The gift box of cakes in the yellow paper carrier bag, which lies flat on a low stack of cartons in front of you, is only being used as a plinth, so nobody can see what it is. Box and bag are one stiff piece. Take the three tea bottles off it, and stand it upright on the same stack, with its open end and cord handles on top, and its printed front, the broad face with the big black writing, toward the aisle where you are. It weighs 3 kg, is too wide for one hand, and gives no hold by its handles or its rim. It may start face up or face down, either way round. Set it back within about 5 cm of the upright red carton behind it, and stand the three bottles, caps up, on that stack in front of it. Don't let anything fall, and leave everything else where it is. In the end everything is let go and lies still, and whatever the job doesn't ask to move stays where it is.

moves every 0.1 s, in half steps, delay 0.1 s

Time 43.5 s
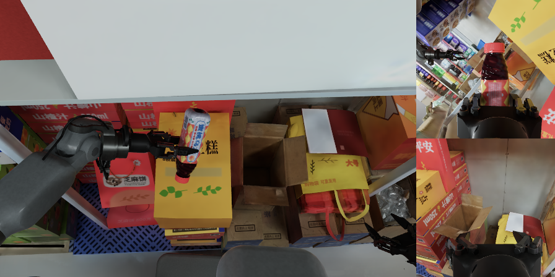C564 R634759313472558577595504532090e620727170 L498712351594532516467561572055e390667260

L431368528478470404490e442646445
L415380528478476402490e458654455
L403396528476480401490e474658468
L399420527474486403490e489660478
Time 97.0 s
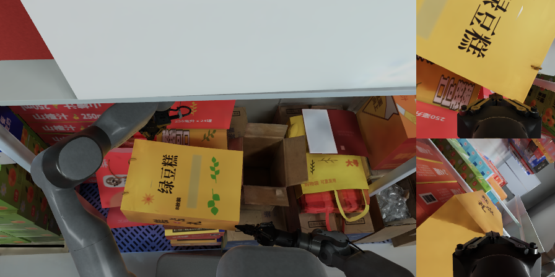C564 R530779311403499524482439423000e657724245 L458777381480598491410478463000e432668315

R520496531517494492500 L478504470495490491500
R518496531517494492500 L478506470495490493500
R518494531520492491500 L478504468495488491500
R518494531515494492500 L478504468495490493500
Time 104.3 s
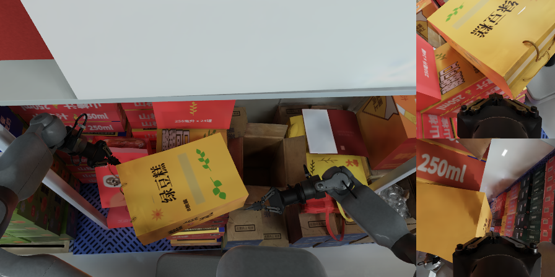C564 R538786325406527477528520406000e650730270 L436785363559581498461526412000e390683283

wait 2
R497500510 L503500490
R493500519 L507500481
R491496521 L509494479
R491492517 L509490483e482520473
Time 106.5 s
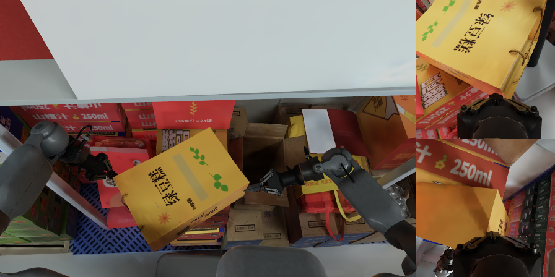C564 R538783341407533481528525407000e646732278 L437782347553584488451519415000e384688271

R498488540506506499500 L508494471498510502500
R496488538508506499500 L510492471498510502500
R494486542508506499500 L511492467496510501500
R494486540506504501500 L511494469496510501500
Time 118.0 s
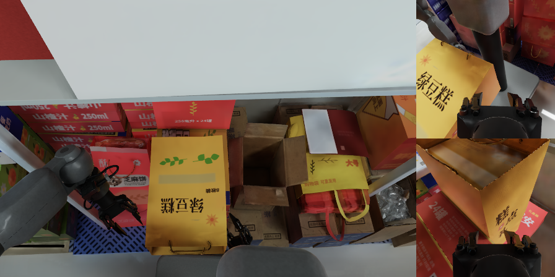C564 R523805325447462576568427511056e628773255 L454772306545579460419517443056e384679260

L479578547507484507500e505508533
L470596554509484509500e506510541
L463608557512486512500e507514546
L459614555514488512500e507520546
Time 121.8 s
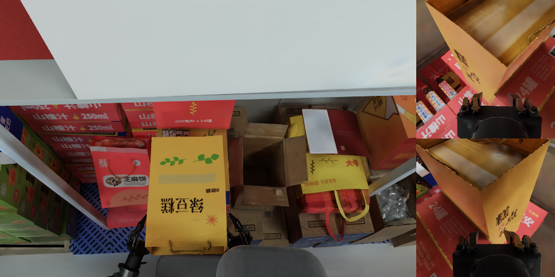C564 R523805325447462576568427511056e628773255 L462806323537471589568573495056e417762196

L504494501e511506496
hold
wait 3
R496494501 L510492499
R491486503 L520484499
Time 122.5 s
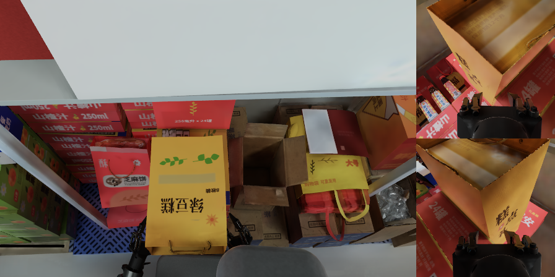C564 R523805325447462576567427511056e628773254 L463805323533468589570571499056e419764195

R491486503 L520486499e478490509
R493486503502500500505e501502478 L519488497498500500505e472488514
R493486503502500500505e502504472 L520486499500502500505
R494484501 L520482499
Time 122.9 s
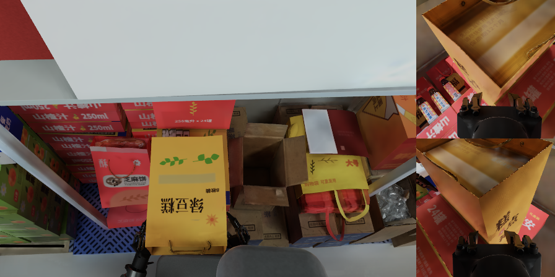C564 R521802325447462575567427510059e628773253 L467802323533468589570571499060e417762196

R490484499 L516486498
R488480496500500500496 L519480497e483488506
R488474496 L523474497e479488507
R491466491500498502495e509494479 L527470492500504500494
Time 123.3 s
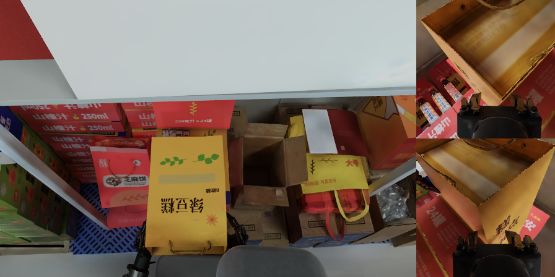C564 R519801325447463576566426511059e629773251 L467801323532470590570572500062e416761196

R490458486e511492477 L530466488502504498493
R495454481501494506500 L527462482503504496493
R494454475501490506500 L526462476503504496504
R494456473501490506506 L526464474502506498500
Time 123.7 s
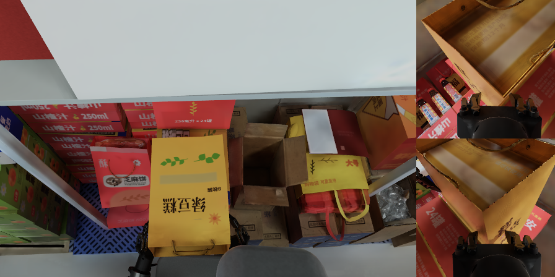C564 R520798323445467577565426514058e632771248 L469798321531472591570572499061e414758194

R494460471501490506500 L526466474502506498500
R494460471501490506500 L526466472503506496500
R497460469501490506500e517484482 L528468472503506496500
R497462469501490506500e515484482 L528468472503506496500
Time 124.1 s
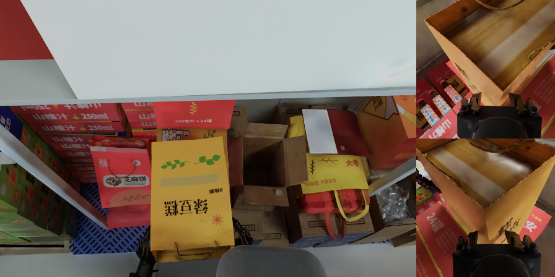C564 R522796320443468576565426518058e636767247 L471796316531473591570572498061e413754191

R496460471501490506500 L528466474503508496500
R496456473501490508500 L526464474503508496500
R496454473501488508500 L528462474503508496500
R496456473501488508500 L528462474503506496500
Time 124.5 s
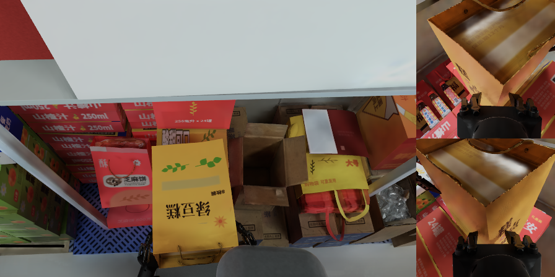C564 R524793317440469574565428522058e639763245 L473793312532473591570571496060e412750189

R496456473501488506500 L526462476503506496500
R491462478501492506500 L523468483503506496500
R490458482501490506500 L522464487503508496500
R491454480501488508500 L522460485501510494500
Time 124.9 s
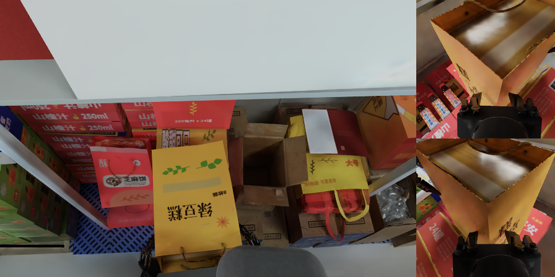C564 R525790314437470572565429527058e643758245 L475790308533474591571571494060e411746187

R493450481499488508500 L525454481501510494500
R495450479499488508500 L525454481501510494500
R495450481499486508500 L527454482501510494500
R495452481499486508500 L525456483503510494500
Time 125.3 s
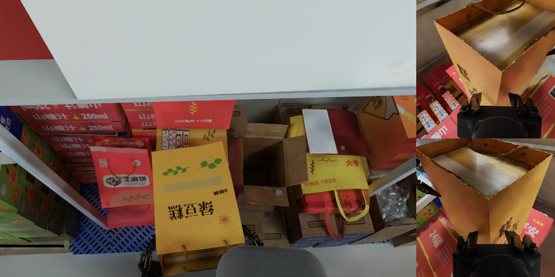C564 R526785312434471570565431533058e646753245 L476786305535475590572569491060e408741187

R492450485499486508500 L524454487501510494500
R492448487499486508500 L524452491501512494500
R492444489497486508500 L524450491501512492500
R492444489497486510500 L524450491501512492500
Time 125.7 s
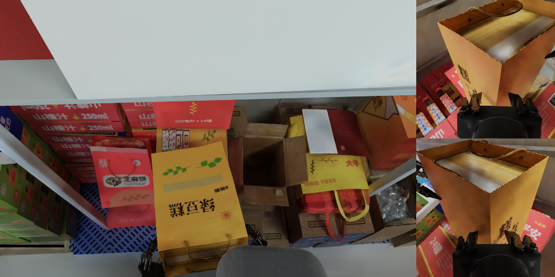C564 R528780312430473566564434540058e650746245 L478780303539476589573567486059e404735188

R492444487497486510500 L524448491499512492500
R492448489499488508500 L521452493499512492500
R491448495499488508500 L518452499501512492500
R488450500497486508500 L517452507501512492500
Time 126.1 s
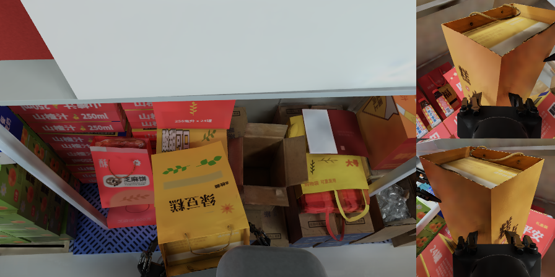C564 R528775311428473564563438546058e652740245 L479775302541477588575564481059e401731189

R487448504497486508500 L515450508499512490500
R489448504497488508500 L515450508499512490500
R489448504497488508500 L515450508501514490500
R490452502497490508500 L515454506501512492500e468480538
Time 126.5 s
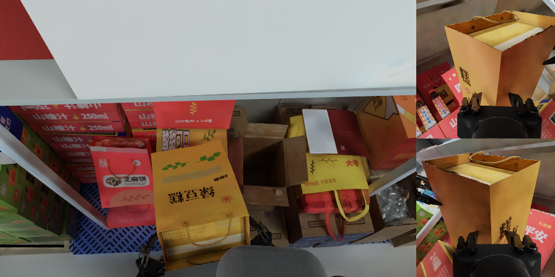C564 R528770314425475561562442553058e654735246 L479770304545478587576560476059e396726194

R487454506497490508500 L513458510501510492500e470482540
R484456510497490508500 L512458516501510490500
R484456512497490508500 L509458520501510490500
R484458512497490506500 L509460520499512492500
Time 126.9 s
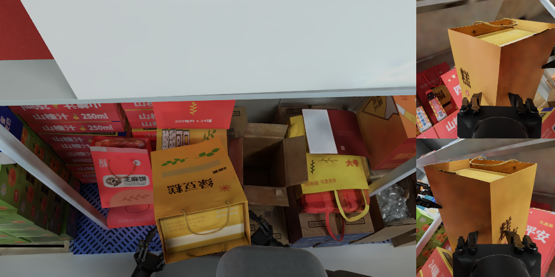C564 R528765318423476559562448559058e655731246 L479765308547477585579555471059e390722202

R484460512497490506500 L510462518499512492500
R484462512495490505500 L510464518499510492500
R484466512495492505500 L510468518499510492500e474482553
R484468512497492506500 L511470520499510492500e473482559
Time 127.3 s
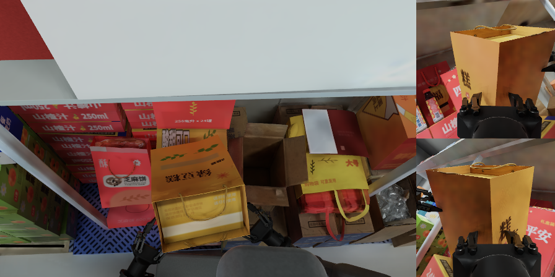C564 R527760322422476557561453564058e656729247 L478761312549476584580550467059e386719208

R484470514495492505500 L511470520499510492500
R484470514495492505500 L511472520499510492500
R484472512495492503500 L511474520499512492500
R484474512495492503500 L511476518499512494500e486480542
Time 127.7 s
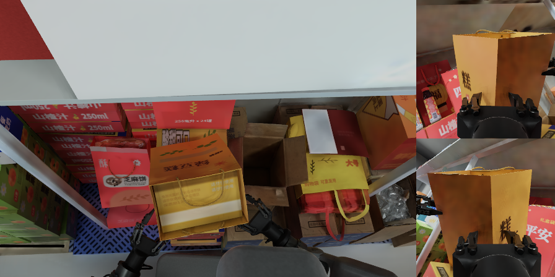C564 R526756327421477557561459568057e656729248 L477756318551475582582543463059e382715217

R484476512495492503500 L511478518499510494500e486482542
R484478514495492505500 L511478518497510493500
R482478513495492505500 L511478520497510493500
R482480513495492505500 L511480520499510494500
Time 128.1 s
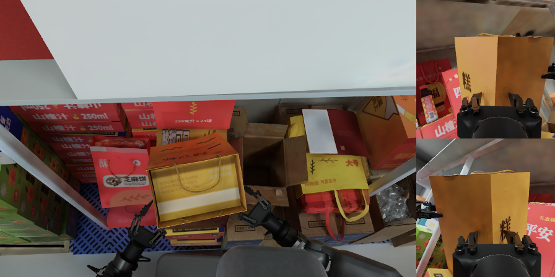C564 R525753332420477556560464571057e656728250 L476753322552474581583538459059e380713222

R482480513497492506500 L513480518499510492500
R482482513497492504500 L513482518499510494500
R482484513495492505500 L513484520497510493500
R482486513495492505500 L513486520495510493500
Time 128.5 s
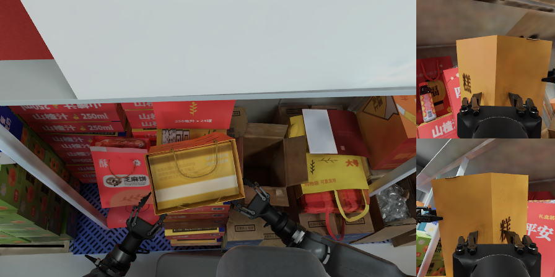C564 R523750337420477555560470574057e655730252 L475750327552473581584532457059e379712225

R482488515495492505500 L513488520495508495500
R480490515495492505500 L513490518497508495500
R480492515495494505500 L513492518495510493500
R483496508495494503500 L516494513497510495500
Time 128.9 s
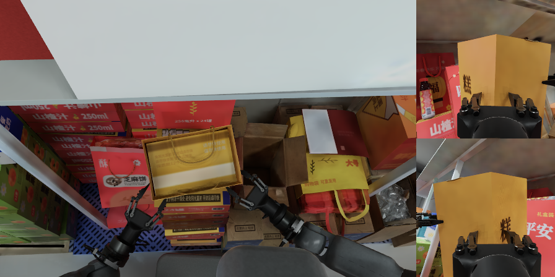C564 R522747343420475555560477577057e654732255 L473748334552473581585524454059e379711228

R481496505495492503500 L517496511496508497500
R480496509493492503500 L516494515495508495500e499504508
R480496513493492505500e491526509 L515494518495510495500
R480496513495492505500e489528508 L515494518495510495500
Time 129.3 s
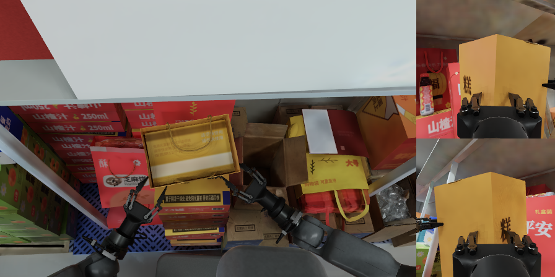C564 R521746348420475555559483579057e653734258 L472746339551473582586518452059e379712230

R481498503497494504500 L517496509498510498500
R481500505495494503500 L519498509496508499500
R478502509493494505500 L518500515492508497500e499506506
R478502515491492505500 L517500519492508497500
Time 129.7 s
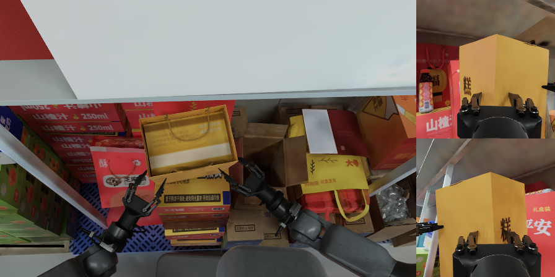C564 R520745353421474555559488580057e651738259 L471746344550474582586513451059e378712232

R478504509493492503500 L519502511494510497500
R478504509493494503500e487526508 L519502511492510497500
R478504511493494505500e485530508 L518502515490510497500
R478506513491492505500 L518502517492510497500
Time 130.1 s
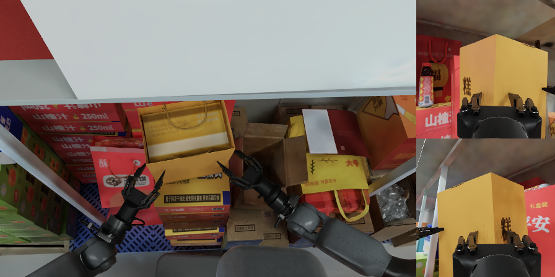C564 R519744357421474555559494581057e650740262 L470745348550476583586507450059e378713233

R479506505493492503500 L521504509494508499500
R481506505496492501509 L519504509494508499500e499510504
R482508510493492503500 L517504511492510497500e500512502
R483506504496494501500 L518504503496510499500
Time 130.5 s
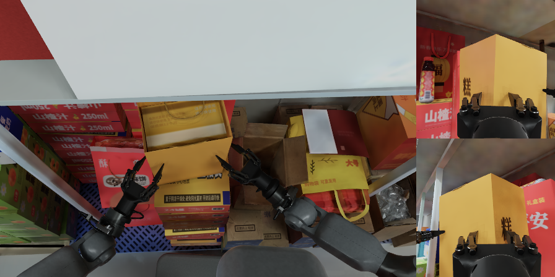C564 R518745362421474555557500582057e648743264 L469745353550478584586502449059e378713234

R494506501498496500514e492516497 L512504498500508502514
R503506505e495514493 L507504497500506502500
R516506498 L498502488500504502496
R529504496500502500492 L487500482500502500491
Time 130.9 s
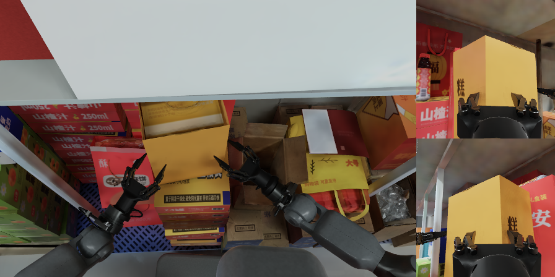C564 R517745363419474553555501584069e647745264 L470746353553480582584501446069e378715233

R527504492500502500490 L487500482500500500493e513530441
R522500489500500500492 L489498482e517534438
R522498487 L489494480
R524498489 L491494480
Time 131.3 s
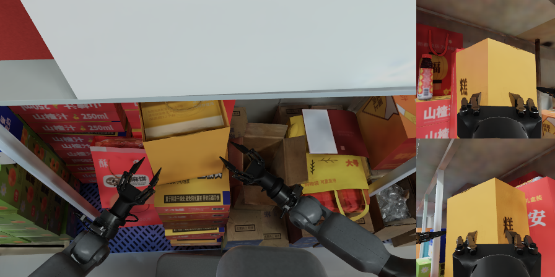C564 R522745361419474553555502584061e649743260 L467746349554480582584501446061e381719221

R522498491e508494475 L490496482
R520498491e506498477 L492496483e522528449
R513500494 L496498489e523534455
R513492494500502500491 L493486491500500498491
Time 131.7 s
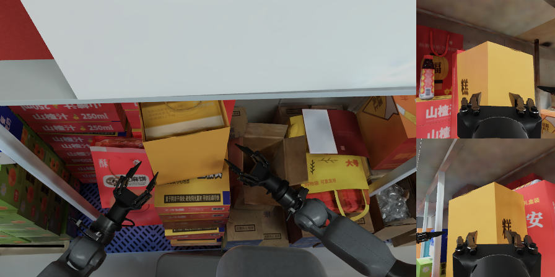C564 R525745359419474553555502584061e651741257 L465746346553480582584501446061e385722213

R517480492502500500491 L494478487500500498491
R522476491502500500493 L490474482502500500493
R522476491 L493476481e528516450
R518476490 L490478484e529518452
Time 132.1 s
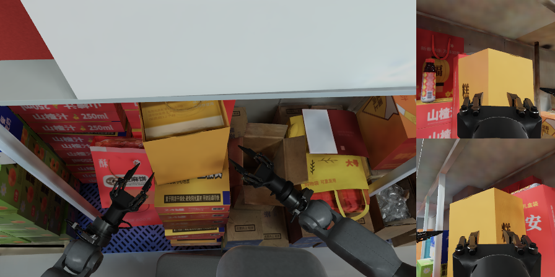C564 R528741357419474553555502584052e652738255 L463742343554480582584501445052e388725206

R513486496 L493482491
R506494499e502500488 L501490496
R504498501e499506490
hold
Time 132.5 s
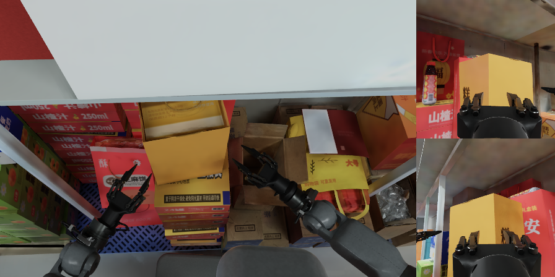C564 R529739356419474553555501584052e653736253 L462740342553479582584502446052e391727201

hold
hold
hold
L500508502498502502500e495498505
L501528508495508507500e485492522
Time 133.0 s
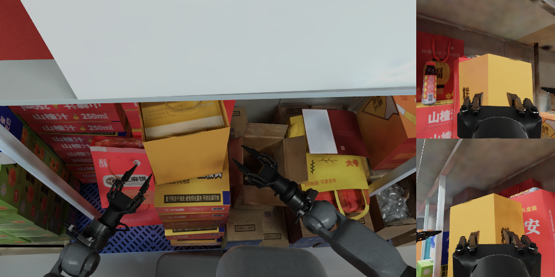C564 R529739356419474553555501584052e653736253 L463740342554480582584502445052e390726202

L499558518492516515500e471482548
L494584527488522525500e459474573
L486604536487526530500e456468594
L477614543484530536500e455462615
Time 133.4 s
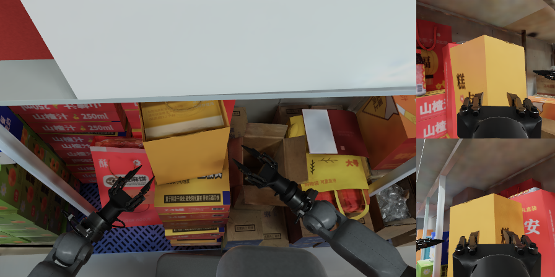C564 R530739356419474553555501584052e653736253 L464752345566492574575508434052e385722213

L466618550484534540500e460456632
L457610558484536542500e470452645
L450598567484536542500e483448653
L446580577486534542500e499448658
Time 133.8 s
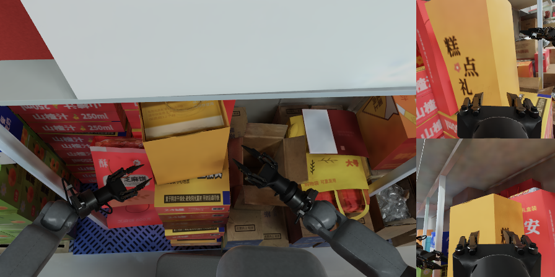C564 R530739356419474553555501584052e653736253 L459774354582520554551516416052e378713239

L449562583488534543500e513450656
L452540588490530541500e528450648
L462516589494528538500e540454637
L473504583495524532500e547460620
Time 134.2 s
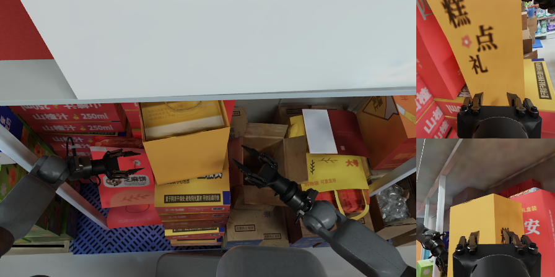C564 R530739356419474553555501584052e653736253 L451786368583548529523519405052e381704269

L482492578496520528500e549468604
L490486565497516522500e546476584
L497486550498512516500e538482560
L498492530499506510500e523490536
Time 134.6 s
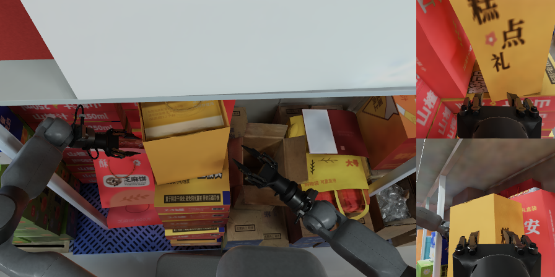C564 R530739356419474553555501584052e653736253 L449784382576563515504518402052e390697288

L498496516e510496514
L497500504
hold
hold
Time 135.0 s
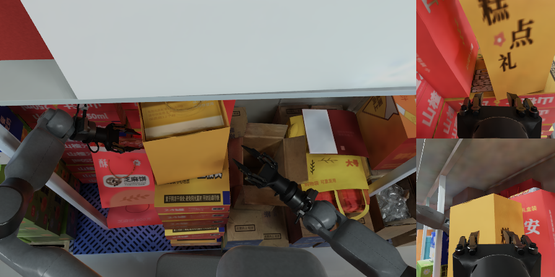C564 R530739356419474553555501584052e653736253 L449783384575565514503518402052e394695294

hold
L508498501501508504500e510494514
L522494499500524512500e534476543
L532484501499542522500e568454575
L529470510499552532500e594436587
L516460517502552539500e603432580
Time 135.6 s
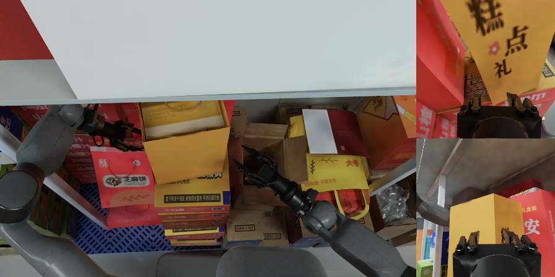C564 R530739356419474553555501584052e653736253 L455782382566575493474514404052e403689303

L503456521505544537500e594438559
L495466518504528525500e566458534
L492484511502510512500e528482512
L491496505
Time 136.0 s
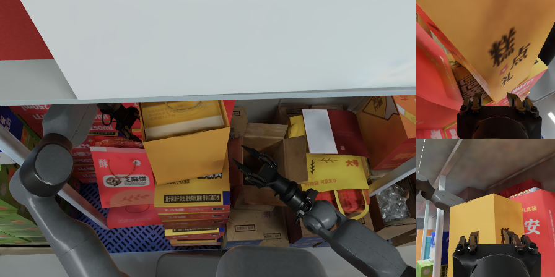C564 R530739356419474553555501584052e653736253 L456775385550585482453510413052e417681312

L496498501
hold
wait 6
L509496495
L518494489
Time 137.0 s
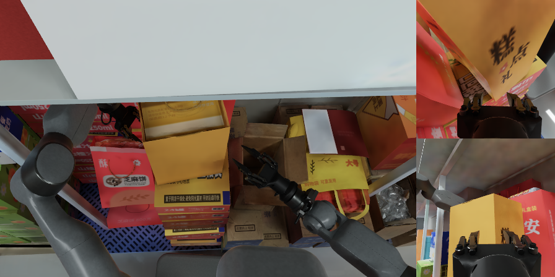C564 R530739356419474553555501584052e653736253 L456775385548586483453509412052e418680312

L516494490
L514494490
L514494490
L509494491
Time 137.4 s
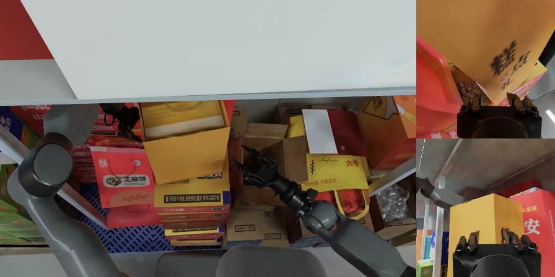C564 R530739356419474553555501584052e653736253 L459773383548586483452509413052e417678311

L505490493
L505484495e489498490
L509480495e489496490
L511478494
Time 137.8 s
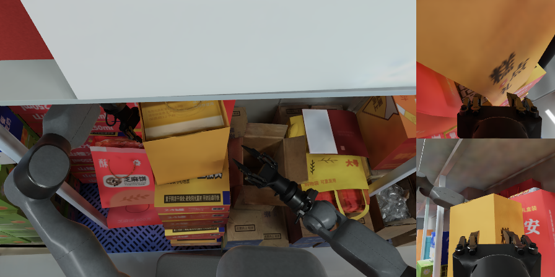C564 R530739356419474553555501584052e653736253 L460771383548586483453509412052e416676310

L515478494
L521474495
L527474494499500496500
L531472495
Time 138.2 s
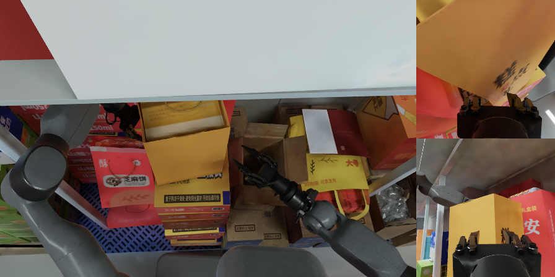C564 R530739356419474553555501584052e653736253 L461768382548586483454508412053e416675309

L529476498
L528480502501502494500
L528484504501502494500
L528484504503502494500
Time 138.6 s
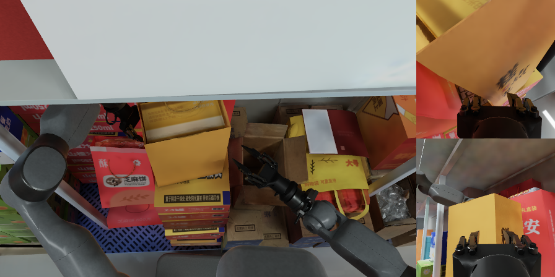C564 R530739356419474553555501584052e653736253 L461767381547586482454507411054e416674309

L528484504503502494500
L528484504503502494500
L528486504503502494500
L528486504503502494500
